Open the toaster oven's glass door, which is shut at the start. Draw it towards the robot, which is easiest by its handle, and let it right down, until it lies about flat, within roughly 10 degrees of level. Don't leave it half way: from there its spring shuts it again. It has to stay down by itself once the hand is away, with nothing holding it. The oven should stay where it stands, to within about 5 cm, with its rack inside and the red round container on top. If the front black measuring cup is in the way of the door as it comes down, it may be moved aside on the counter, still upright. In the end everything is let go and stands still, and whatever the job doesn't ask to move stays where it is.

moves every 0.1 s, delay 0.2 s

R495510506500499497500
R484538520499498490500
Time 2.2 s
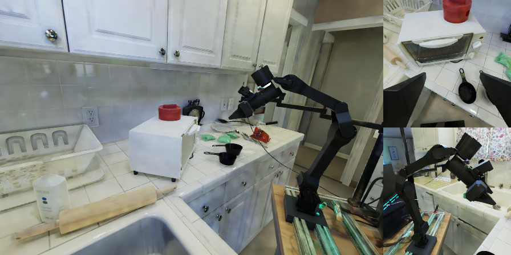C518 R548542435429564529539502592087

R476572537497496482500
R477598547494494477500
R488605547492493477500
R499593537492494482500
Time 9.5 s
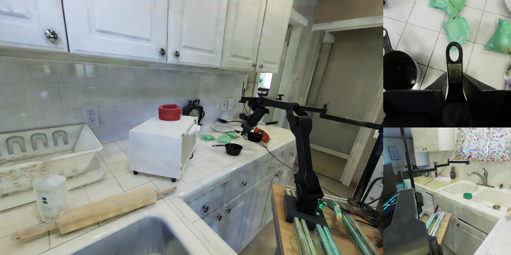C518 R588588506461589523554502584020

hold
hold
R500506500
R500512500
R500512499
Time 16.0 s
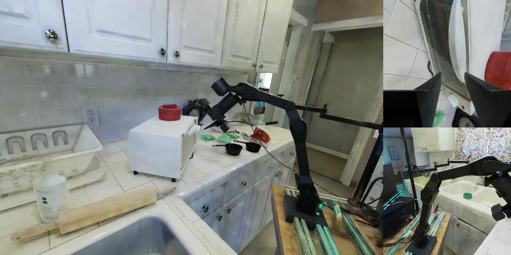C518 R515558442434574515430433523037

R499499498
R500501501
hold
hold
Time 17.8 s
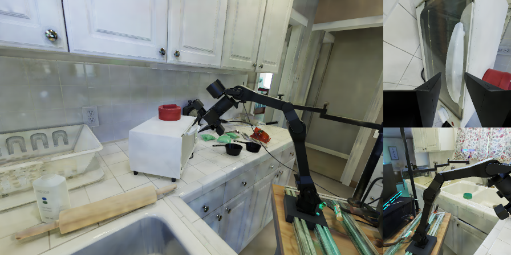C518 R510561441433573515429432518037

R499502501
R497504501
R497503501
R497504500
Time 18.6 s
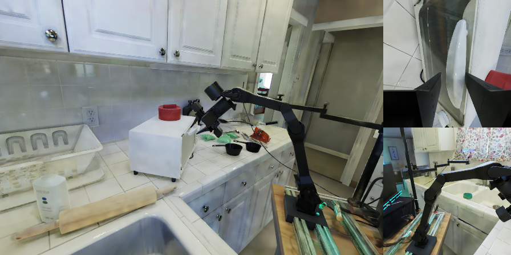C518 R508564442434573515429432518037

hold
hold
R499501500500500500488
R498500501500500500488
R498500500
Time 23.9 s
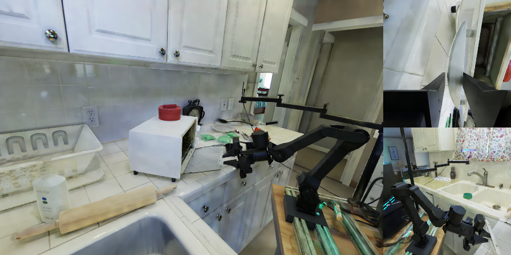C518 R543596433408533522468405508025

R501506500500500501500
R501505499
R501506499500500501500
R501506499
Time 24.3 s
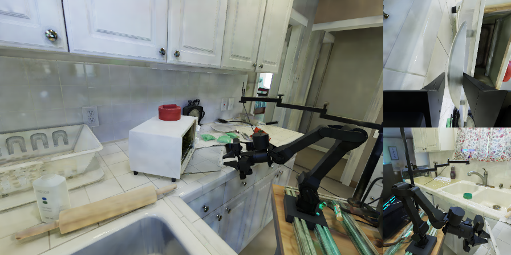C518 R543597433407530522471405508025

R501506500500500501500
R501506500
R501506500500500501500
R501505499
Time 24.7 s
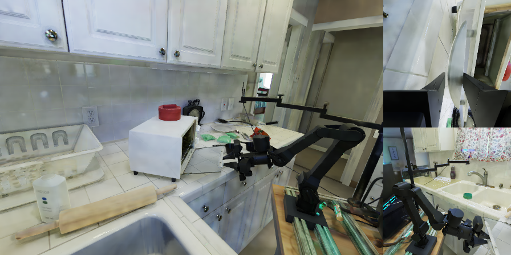C518 R544598433407528522473404507025

R501504499
R501503500
R501503500
R501503500
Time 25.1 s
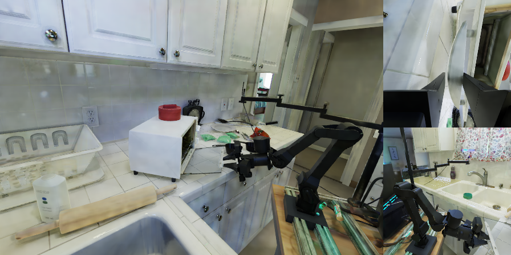C518 R544599433406527522474404507025

R501503500
R501502500
R501502499
R501502500
R506502498499500498510
R512501497499500497510
R515500497499500496500
R516500496499500496500
R500500500500500500500
R500500500500500500500
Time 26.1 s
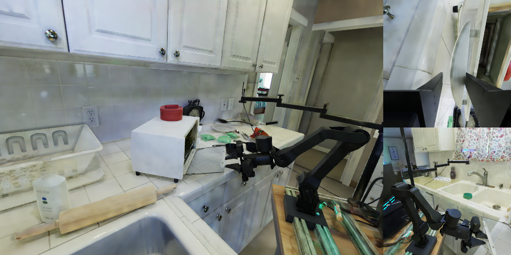C518 R546599433407530522471404507037

R502498499
R497499500
R496501501
R498500501
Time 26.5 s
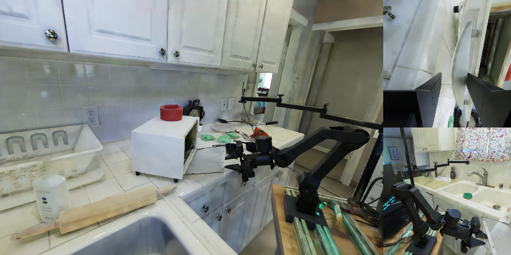C518 R546599433407530522471405507036

R500501500
hold
R500498500501500503500
R499499500501500505500
R499499500501500506500
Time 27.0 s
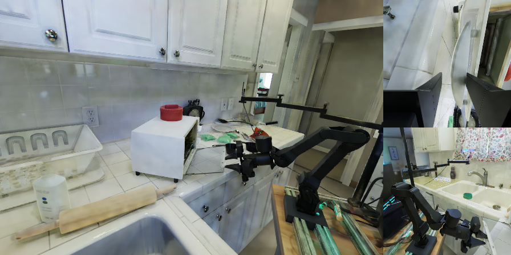C518 R546599433407529522472404507035

R498497500501500506500
R498496501501500506500
R498496501501500507500
R499497500501500505500
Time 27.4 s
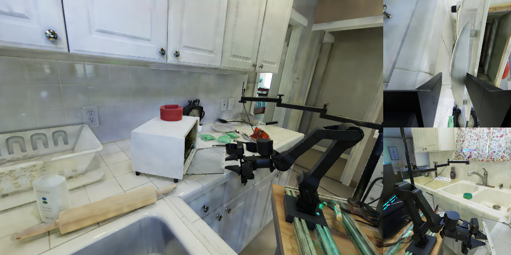C518 R546600433405523522478403507035

R499497500
R499497500
R499497500
R499497501
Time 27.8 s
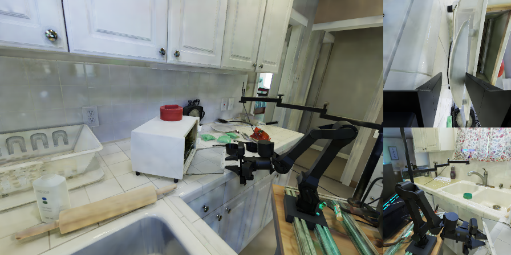C518 R546599433404519523482402506035

R499496501
R500497501
R499497500
R499498500
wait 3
R502499499
R504501499
R506503499
R508504498
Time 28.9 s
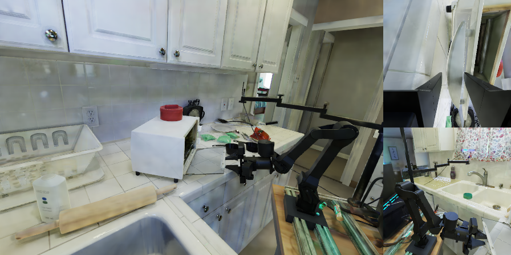C518 R546599433404518523483402506035

R510505497
R512506497
R513493497499500494500
R513481497498500488500
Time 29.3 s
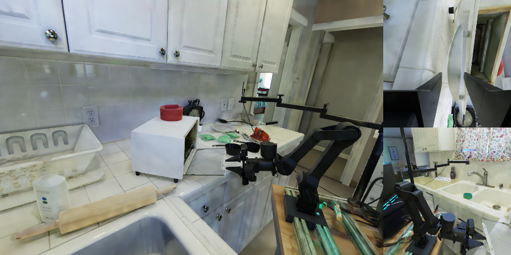C518 R550601432404518523483402506035

R510474498497500486500
R508470498497500488500
R504467499498500490500
R504469499498500490500
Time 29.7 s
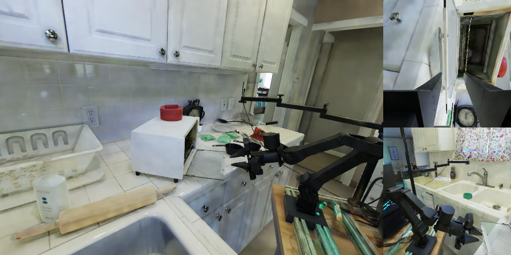C518 R554591431408534521467406510035

R503469500498500491500
R502468500498500491500
R501481500499500495500
R500494500
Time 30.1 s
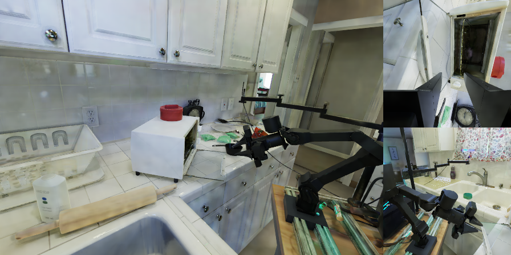C518 R555578431414546520455411513035

hold
hold
hold
hold
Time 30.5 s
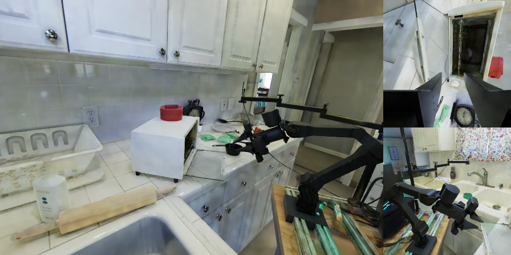C518 R555576431414548520454412513035

hold
hold
hold
hold
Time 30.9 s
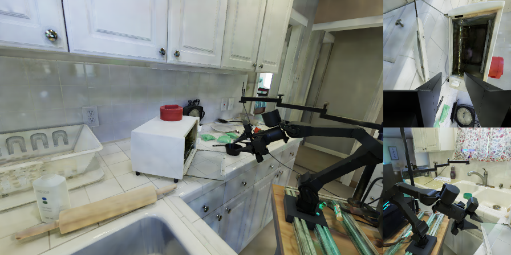C518 R555577431414548520454412513035

hold
hold
hold
hold
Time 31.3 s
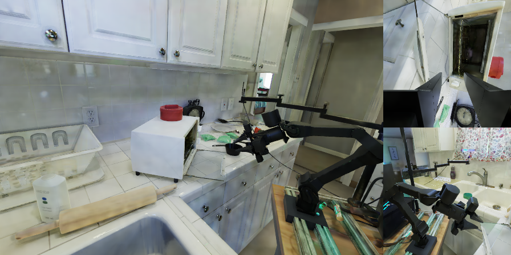C518 R555577431414548520454412513035

hold
hold
hold
hold
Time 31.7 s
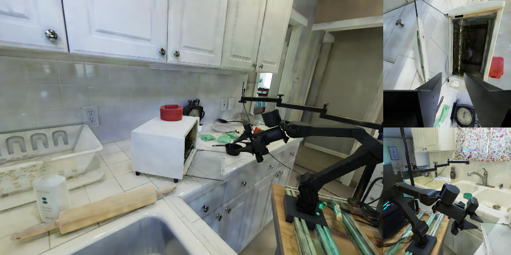C518 R555577431414548520454412513035

done
